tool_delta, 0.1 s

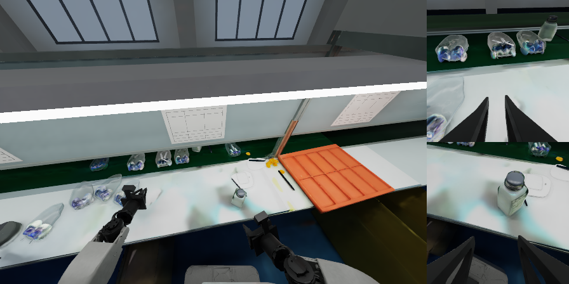R 156 604 137, -32 62 71, 91 0 41, 59. L -365 644 295, -1 39 92, 100 -1 2, 22. Base. Camera 740, 0 70 71, 100 0 0

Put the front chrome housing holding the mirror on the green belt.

R500500500500500500499 L500502493500501500501 B500500500
